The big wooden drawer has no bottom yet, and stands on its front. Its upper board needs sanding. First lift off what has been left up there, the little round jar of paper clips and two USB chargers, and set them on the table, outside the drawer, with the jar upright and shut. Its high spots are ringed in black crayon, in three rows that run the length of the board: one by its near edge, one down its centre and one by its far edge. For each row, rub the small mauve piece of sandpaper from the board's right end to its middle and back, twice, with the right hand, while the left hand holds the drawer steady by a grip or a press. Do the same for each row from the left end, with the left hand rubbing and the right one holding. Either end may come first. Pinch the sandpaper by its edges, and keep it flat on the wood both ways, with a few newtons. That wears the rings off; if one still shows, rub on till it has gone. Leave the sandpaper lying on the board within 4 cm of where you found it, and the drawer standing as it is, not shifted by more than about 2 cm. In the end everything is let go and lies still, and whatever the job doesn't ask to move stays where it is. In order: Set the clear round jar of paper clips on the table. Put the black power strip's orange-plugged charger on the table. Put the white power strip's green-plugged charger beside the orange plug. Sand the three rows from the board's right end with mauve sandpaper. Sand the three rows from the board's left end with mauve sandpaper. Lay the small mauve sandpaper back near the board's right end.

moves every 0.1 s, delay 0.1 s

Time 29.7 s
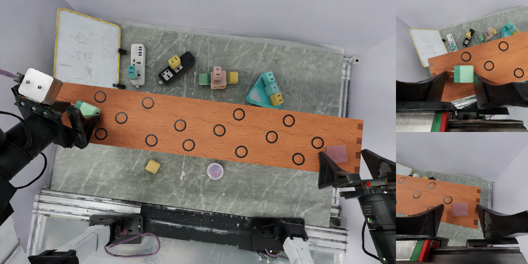C586 R579617246495535593600499506091 L438621271531562572592500460062

L501495500501499499467
L501495500501499499467
L501495500501499499467
L501497493497500499490
L501499486493500499490
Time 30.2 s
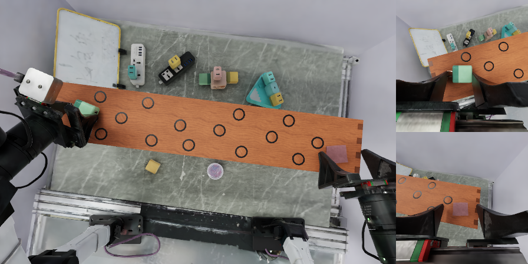C586 R579617246495535593600499506091 L438620272531562572592500461062

L501493486493500499490
L501489486494500499490
L501483495500500500490
L501482502504500500490
L501489500
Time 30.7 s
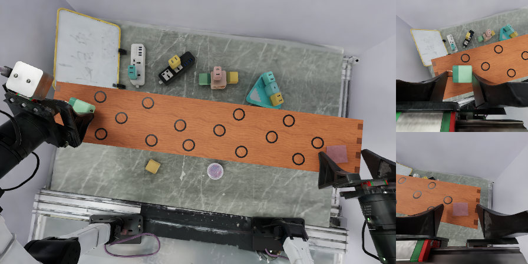C586 R579617246495535593600499506091 L439614272531562572592499461062

L500494498
L500499496
L500499496
L500499496
L500499496
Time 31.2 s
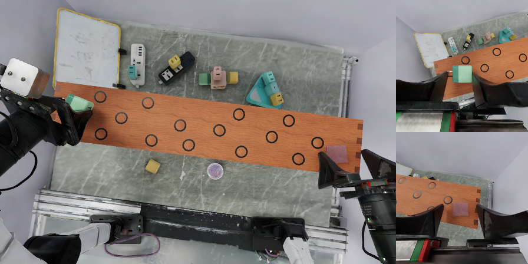C586 R579617246495535593600499506091 L439613273531561573592500461062

L500499496
L500500497
L500500498
hold
hold
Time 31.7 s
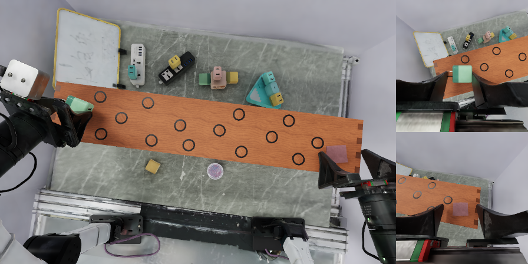C586 R579617246495535593600499506091 L438613272531562573592500461062

L497495496502497500490
L494492494505493499490
L489495472504487499490
L485495451503483499490
L482489431506479500490
L480485422509477500490
L485496436511480499490
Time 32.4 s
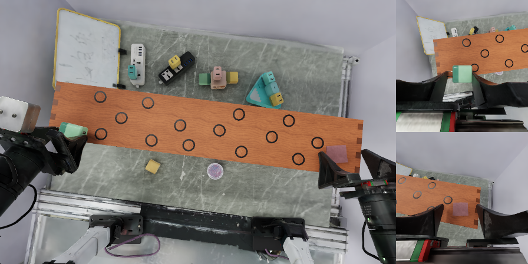C586 R579617246495535593600499506091 L434613251517561577598500478062

L489506454511484499490
L495524482509491499490
L498534503508496499490
L499545516506498500490
L500549520505499500490
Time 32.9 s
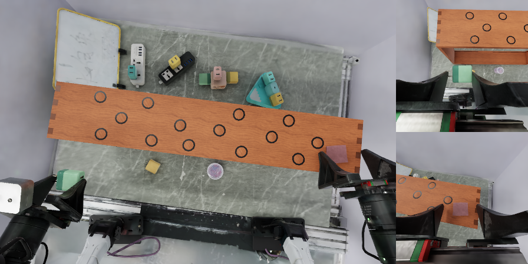C586 R579617246495535593600499506091 L432624235511556582599500487062

L500550519506499500490
L499551518507499500490
L499556517507499500490
L499557517508499500490
L499561518508499500490
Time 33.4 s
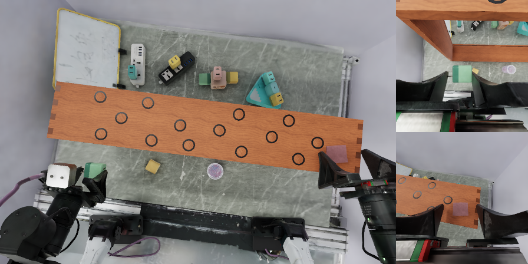C586 R579617246495535593600499506091 L432651236511558581599500487062

L499562519508499500490
L498567519508499500490
L498571518507499500490
L498567515506499500490
L498562512505499500490
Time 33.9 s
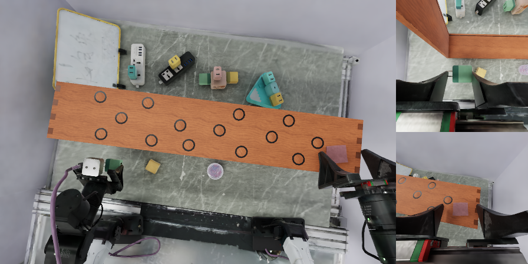C586 R579617246495535593600499506091 L433683237510560579599500488062

L497550509504499501490
L497544506503499501490
L497535504502499501490
L497530502501499501490
L497524501501499501490
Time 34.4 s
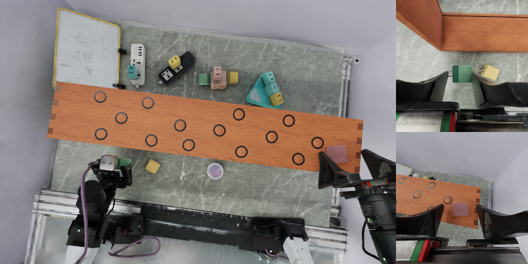C586 R579617246495535593600499506091 L432702236510563577599500488062

L497520500501500501490
L497517500500500501490
L497515499
L496516497499499501490
L496518494498499501490
